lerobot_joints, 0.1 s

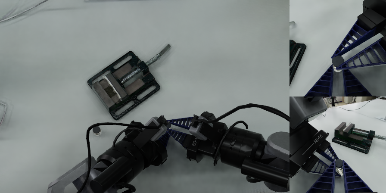R joints -34 -55 66 -90 10 -15 -35, 372 -47 52, 40 84 -38, 90 -44 -2, 18. L joints -21 29 -52 -96 14 27 76, 373 -45 11, 53 -63 -56, -77 -64 0, 21. Camera 189 20 1012, 26 -1 -96, -5 -100 0
{"right_j1.pos": -33.7, "right_j2.pos": -54.5, "right_j3.pos": 66.5, "right_j4.pos": -90.3, "right_j5.pos": 10.2, "right_j6.pos": -15.2, "right_j7.pos": -35.4, "right_grip.pos": 17, "left_j1.pos": -21.2, "left_j2.pos": 28.5, "left_j3.pos": -51.5, "left_j4.pos": -95.6, "left_j5.pos": 14.0, "left_j6.pos": 26.8, "left_j7.pos": 76.1, "left_grip.pos": 20}

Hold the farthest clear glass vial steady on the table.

{"right_j1.pos": -33.7, "right_j2.pos": -53.8, "right_j3.pos": 66.4, "right_j4.pos": -89.2, "right_j5.pos": 10.3, "right_j6.pos": -15.4, "right_j7.pos": -35.5, "right_grip.pos": 10, "left_j1.pos": -21.2, "left_j2.pos": 28.5, "left_j3.pos": -51.5, "left_j4.pos": -95.6, "left_j5.pos": 14.0, "left_j6.pos": 26.8, "left_j7.pos": 76.1, "left_grip.pos": 14}
